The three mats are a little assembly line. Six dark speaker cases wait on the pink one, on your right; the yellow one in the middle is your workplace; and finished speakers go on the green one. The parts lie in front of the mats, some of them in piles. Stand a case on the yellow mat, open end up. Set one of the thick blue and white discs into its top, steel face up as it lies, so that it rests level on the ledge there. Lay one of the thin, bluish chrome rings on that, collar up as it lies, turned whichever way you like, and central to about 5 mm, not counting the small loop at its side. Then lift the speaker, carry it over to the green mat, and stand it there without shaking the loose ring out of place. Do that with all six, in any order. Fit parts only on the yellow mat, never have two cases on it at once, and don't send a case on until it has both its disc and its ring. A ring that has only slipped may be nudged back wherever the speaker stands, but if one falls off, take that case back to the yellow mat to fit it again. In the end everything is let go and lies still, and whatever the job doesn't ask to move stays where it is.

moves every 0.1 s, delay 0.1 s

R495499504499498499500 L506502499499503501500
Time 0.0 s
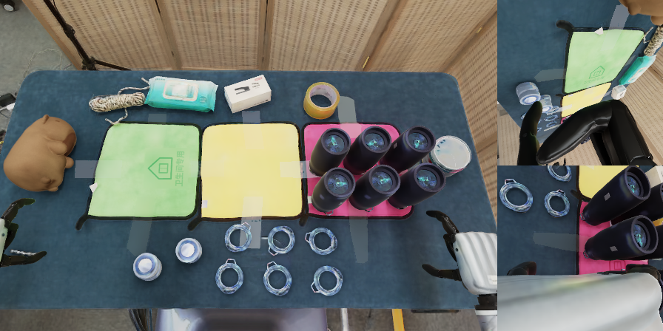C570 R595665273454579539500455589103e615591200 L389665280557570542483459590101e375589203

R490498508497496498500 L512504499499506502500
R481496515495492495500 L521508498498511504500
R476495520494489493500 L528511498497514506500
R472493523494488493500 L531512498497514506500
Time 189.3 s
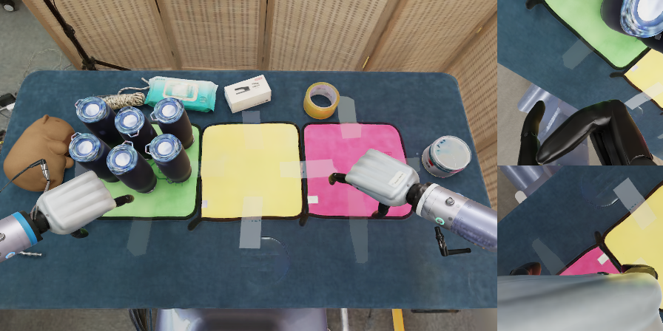C570 R556655294484597480424500565094e595559229 L430655285516597482577499564093e385559216

L495501492
L494501492
L496501494
L497502496
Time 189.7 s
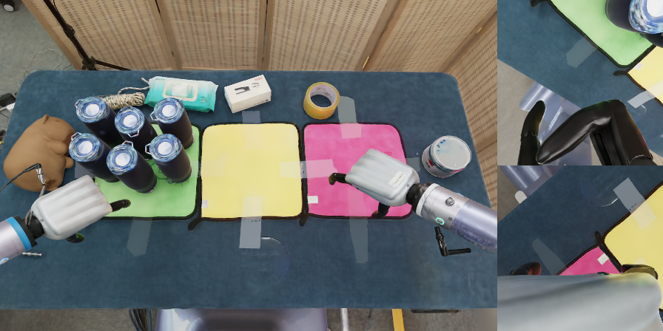C570 R556655294484597480424500565094e595559229 L428655282516597481577499563093e385558215

L499501498
L498501498
L498501498
L499502498
hold
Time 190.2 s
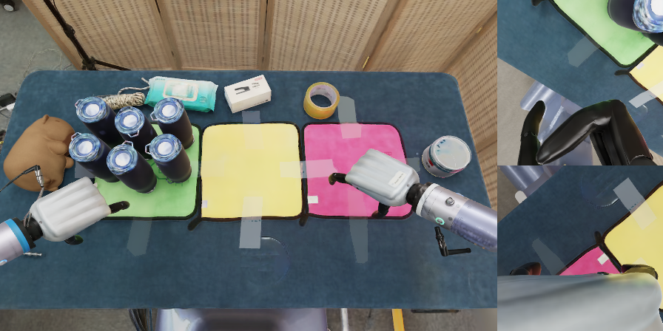C570 R556655294484597480424500565094e595559229 L428655282516597481577500564093e385557215

hold
hold
hold
hold
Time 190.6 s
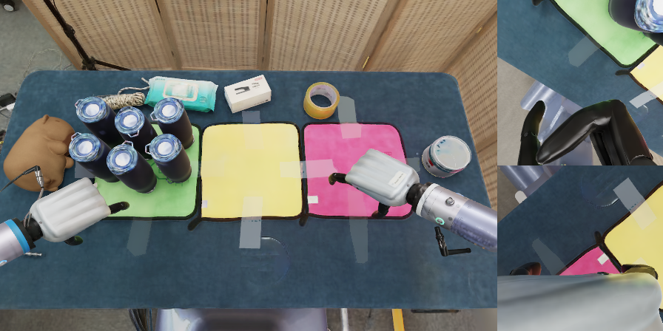C570 R556655294484597480424500565094e595559229 L428655282516597480577500564093e385557215

hold
hold
hold
hold
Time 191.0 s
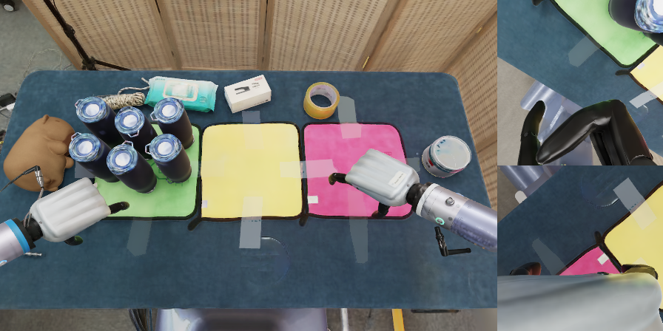C570 R556655294484597480424500565094e595559229 L428655282516597480577500564093e385557215

hold
hold
hold
hold
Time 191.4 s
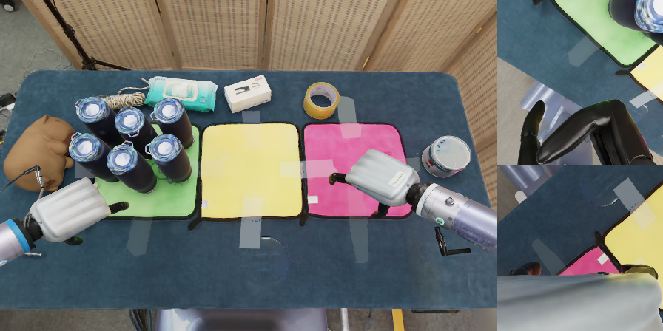C570 R556655294484597480424500565094e595559229 L428655282516597480577500564093e385557215

done
